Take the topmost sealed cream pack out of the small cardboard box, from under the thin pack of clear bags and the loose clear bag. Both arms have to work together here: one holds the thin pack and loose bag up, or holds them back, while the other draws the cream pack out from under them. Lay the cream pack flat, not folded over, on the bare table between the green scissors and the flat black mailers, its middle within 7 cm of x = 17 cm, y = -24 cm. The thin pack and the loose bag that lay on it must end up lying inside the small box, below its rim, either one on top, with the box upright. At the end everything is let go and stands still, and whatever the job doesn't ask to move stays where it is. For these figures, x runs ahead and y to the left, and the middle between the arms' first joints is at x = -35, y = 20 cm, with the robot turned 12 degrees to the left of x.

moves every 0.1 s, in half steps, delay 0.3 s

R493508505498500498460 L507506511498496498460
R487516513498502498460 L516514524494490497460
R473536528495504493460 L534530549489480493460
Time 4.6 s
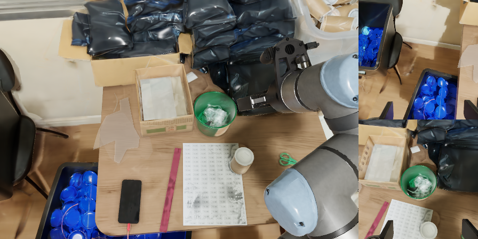C562 R550648340485588545596502527088 L392644292483587546595503530088

R460552540491506489490 L551544573485470491490
R442576559487508485460 L573564605477456486460
R429594574484510480460 L592578631474446481460
R416610587482510476460 L606588652470438481460
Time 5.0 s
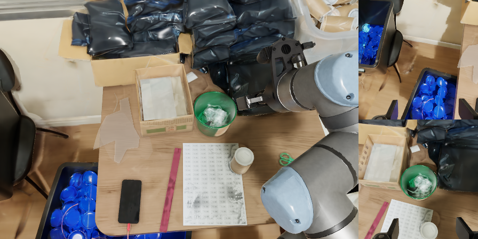C562 R549649341487589544596501527068 L394645294483589543594502533070

R409620594480512474460 L617596668466432479460
R402624599480512474462 L624600674464430479460
R400628601478512474476 L628602679464428479471
R400630601478512474490 L630604679462428478485
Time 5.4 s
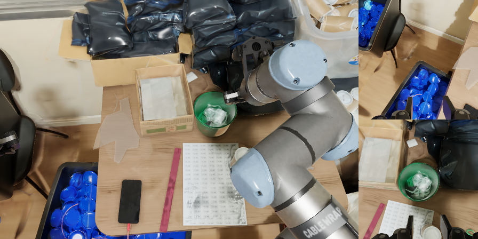C562 R540662351496593537597495523025 L405655311483595527584499555029

R398630603478512474493 L630606677462428478492
R398630603478514474500 L630606677462428478500
R398630603478514474500 L630608677462428478500
R400630601478514474500 L632608677462428476500
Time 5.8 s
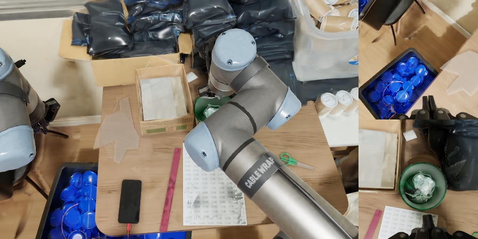C562 R530675361507595530597487519002 L418666330487599510567501574002

R402630599478512474500 L632608677462426476500
R411618590480512476500 L632608677462426476500
R420606581482510478500 L630608677462426476500
R438584565488508483500 L630606675462428476500
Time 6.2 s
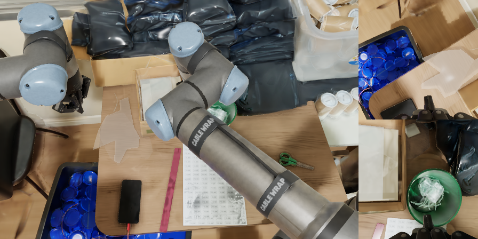C562 R518690373519596520596478515001 L433678351496600492542509590000

R451566550489506485500 L628606675462428476500
R467544533493504489500 L618596658466434479500
R480526520497502494500 L607588644468440479500
R489514511 L586572614475452484500
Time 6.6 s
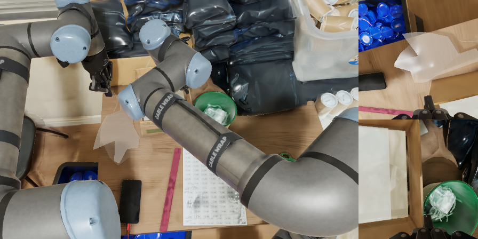C562 R508703383528595512595470513001 L448691372511597477515521597000

R493508505 L568556589479462488500
R496504502 L545538556487476493500
L527524533492486495500
L516514518496492498500
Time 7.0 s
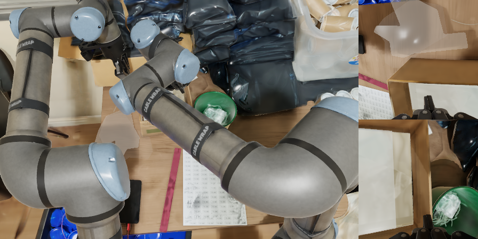C562 R505707386531594510594468513001 L461701390526592470493533594000

L509508509
L506504505
hold
hold
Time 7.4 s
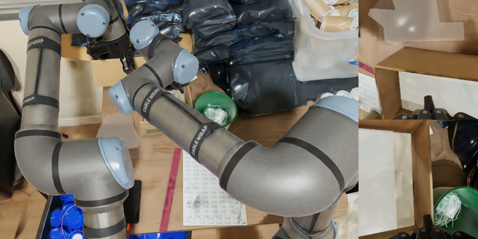C562 R505707387532594510594467513001 L465705395531590468486537592000

hold
hold
hold
hold
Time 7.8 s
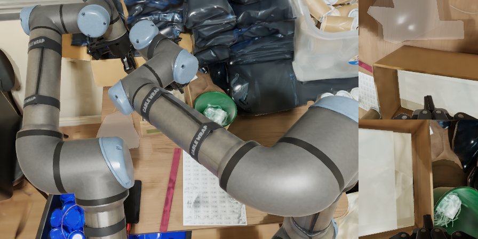C562 R505707387532594510594467513001 L466705396531589468485538591000

R500512496
R499524492500500496500
R499554486501500492500
R498582478501500488500
R500612480501500490500
R501632484501500492500
R505628490 L500502500
R507620495 L502506500
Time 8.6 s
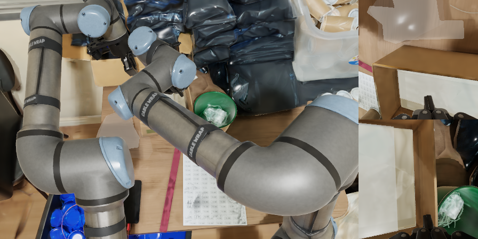C562 R504713385534594510593465512001 L466705396531589468485538591000

R504598496 L506516499
R504580496 L508524499
R502560498 L514536499
R502548498 L516542499
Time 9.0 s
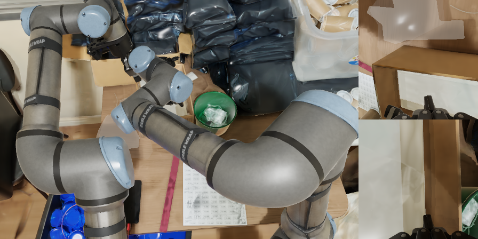C562 R505727384536593510592463512001 L466706396531589468486538591000

R494534497500500502500 L518548500
R486526497 L518550500
R478520494497500506500 L516548499
R472516493497500508500 L514544499
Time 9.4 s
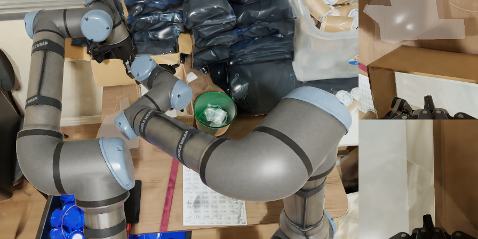C562 R505735384536593511592463512001 L467709396531590468486538592000

R469514493497500508500 L512542499
R469512493497500508500 L510540499
R472502493497498506500 L510540501
R478492494 L508538501
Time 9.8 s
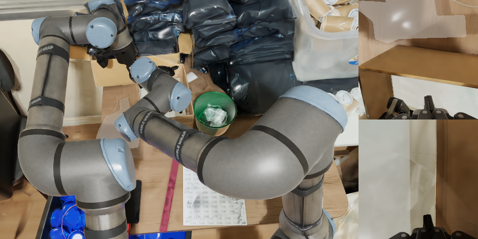C562 R503737383535593510593464512000 L469715396531590468486538592000

R494478495500502502500 L508538501
R509466495502504502500 L508538501
R520464496502506502500 L508534501
R526466496504508502500 L506530501
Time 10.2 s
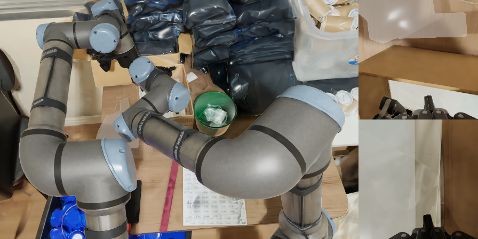C562 R500738383532594510593467513000 L470720396531590468486538592000

R524476496502508500500 L504524500
R518486498 L504518500
R512492499 L502512500
R506494499 L502508500
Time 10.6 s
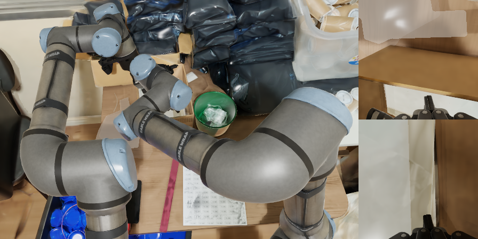C562 R501734382532594510594468511000 L470724396531590468486537592000

R504496500 L502506500
R502498500 L502504500
L502504500
hold
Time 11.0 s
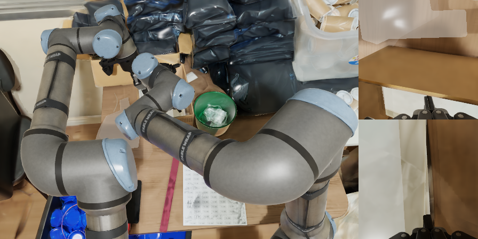C562 R503733382532594510594467509001 L471725396531590468486537592000

hold
hold
hold
hold
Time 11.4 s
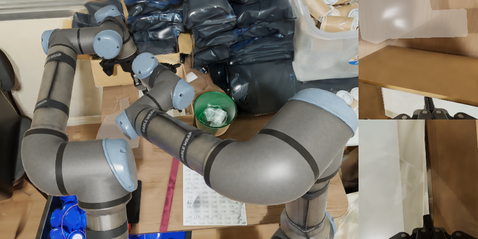C562 R503733382532594509594467508000 L471725396531589468486538591000

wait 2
R498502500499500506522 L504512500500500502500
R496504500499500510522 L510528501499502506500
R496510498499500510522 L514542501499504508500
R496516498499500508522 L514554501497504510500
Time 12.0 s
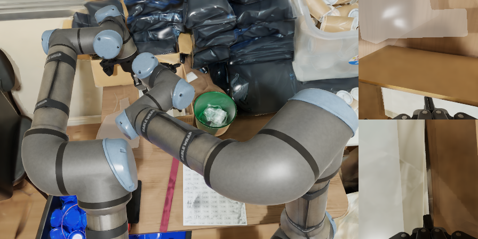C562 R503733382532594509594467508000 L471725396531589468485538591000

R498520498500500504510 L512556501497504510500
R498522498 L510554501497504510500
R500522498 L506544501499504510500
R500522498 L504538500499504508500
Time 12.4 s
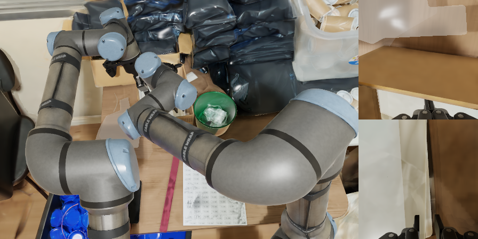C562 R503733382529595509595471508023 L472729396528590467485538592000

R500516498 L502526500499502506500
R500512498 L500520500
R500510498 L500514498
R502508498 L500510498
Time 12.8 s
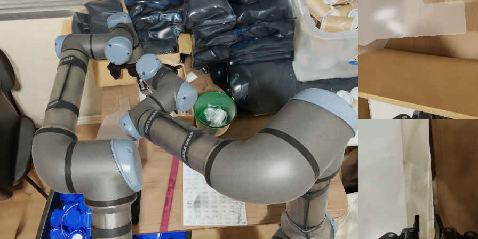C562 R502735382528596510595471508023 L473735396524591467485538592000

R502506498 L500506498
R502506498 L500506498
R502504498 L500504498
hold
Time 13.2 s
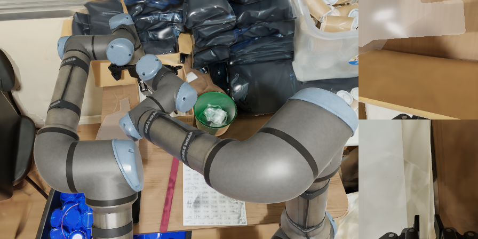C562 R502736383528596510595471508023 L473736396523591466485538592000

hold
hold
hold
hold
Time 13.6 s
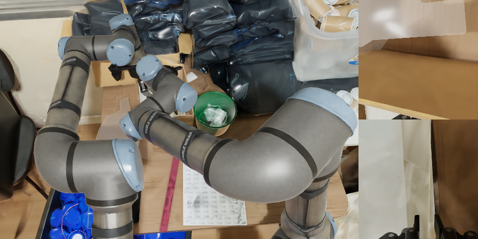C562 R502737382528596509595471508023 L473736396523591466485538591000

hold
hold
R500500500500500500478 L500500500
R500500500500500500478
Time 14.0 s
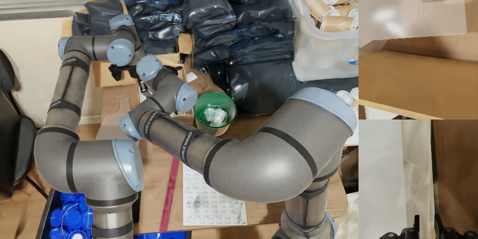C562 R503737382528596509595471508023 L473737396523591466485538591000

R498500500500500500478 L500502500
R498500500
R498498500500500500490 L500502502
R498498500500500500492 L500504502
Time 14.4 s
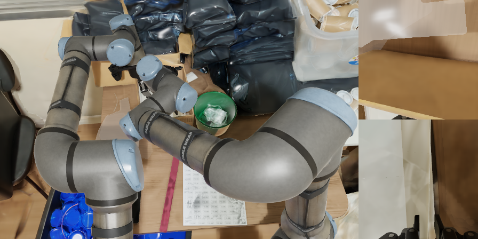C562 R503737382528596509595471508011 L473737396523591466485538591000

R500484500497500506492 L500504502
R500470500493498511492 L500506502
R502450500490498519492 L500508502
R504434502488498525492 L500508500
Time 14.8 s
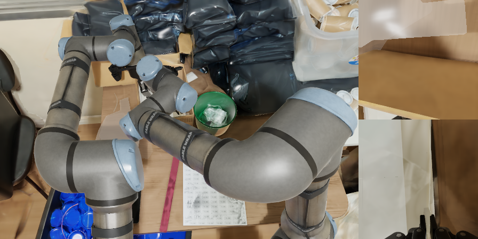C562 R503737382528595509595471509009 L473737396523591466485538591000

R506420503487500527492 L500510500
R506412501487500529492 L500512500
R508396503489500533492 L500512500
R508384503493500535492 L500510500
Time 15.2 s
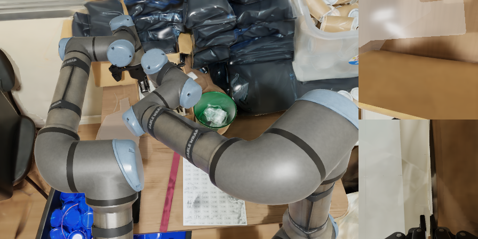C562 R503732382522597506597477510009 L473738396523591466485538591000

R506370503491500531492 L500510500
R504358502492500525492 L500508500
R500350504491500515492 L500504500
R496344504489500509492
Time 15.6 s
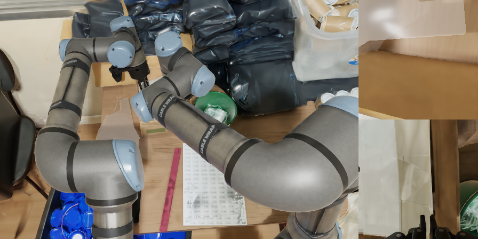C562 R503721382509600501599491511009 L473739396523591466485538591000

R494362503489500505492
R494382503490500501492
R496418502494500501492
R498448502
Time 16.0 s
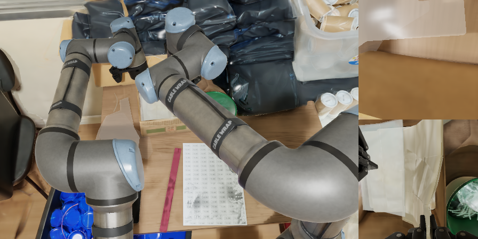C562 R503704383502600496599499511009 L473740396523591466485538591000

R500472500
R500486500
R500492500
R500496500
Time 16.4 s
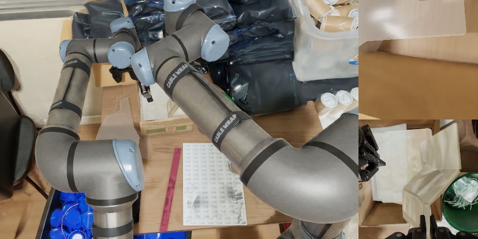C562 R503693383501600493599500511009 L473740396523591466485538591000

hold
hold
hold
R500484502496500500492
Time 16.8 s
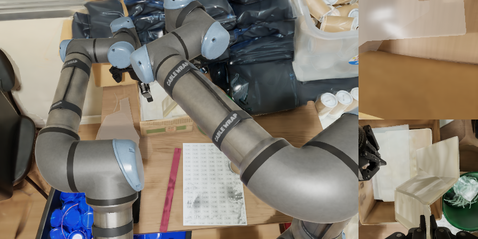C562 R503692383501600493599500511009 L473739396523591466485538591000

R500470502494500499492
R500432504486500499492
R499404506478500496492
R512366499468498495492
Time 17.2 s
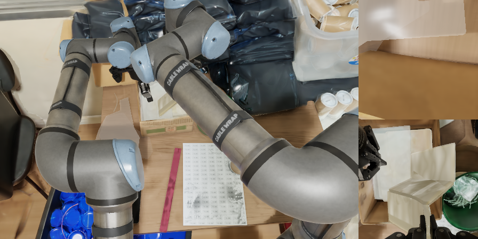C562 R503691383501600493599500511009 L473739396523591466485538591000

R527338492458496494492
R567350468447478489492
R603370445437460484492
R642410421430444479492 L500484500
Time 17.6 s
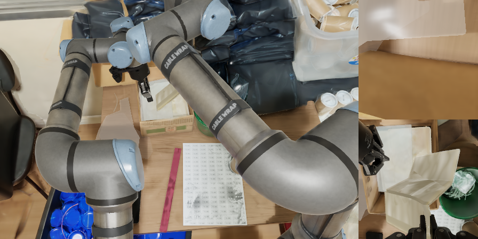C562 R503680384502599485599500511009 L473739396523591466485538591000

R667442405426434477492 L500468500
R678480400432422474492 L500434500
R678510400438414470492 L500402500
R671540405447408469492 L498374500
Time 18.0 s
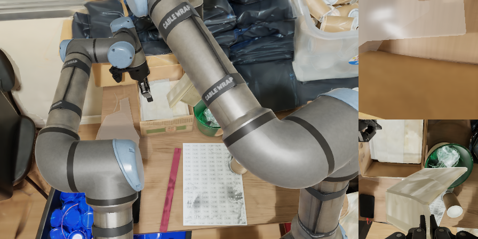C562 R514664378511592463597498525009 L473739396523591466485538591000

R667562409453406469492 L496358498
R659586414462410472492 L481352492
R654606418470416473492 L465350487
R644622425480426478492 L438360476
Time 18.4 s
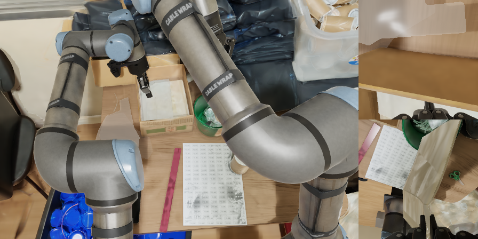C562 R535664366537578449583498556009 L473730396523591466485538591000

R633630428484434480492 L415368466
R619632433489452485492 L399380461
R606632438493468491492 L390388456
R607622472501466494492 L401408461
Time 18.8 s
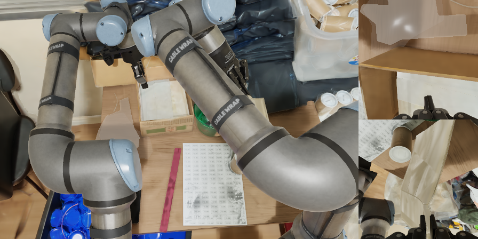C562 R553675357562566457558499582009 L470713395523591466485538591000

R610610504504460496492 L415426464
R616598545510446503492 L442448475
R620588573513434507492 L463466485
R620588589516430518492 L479480490
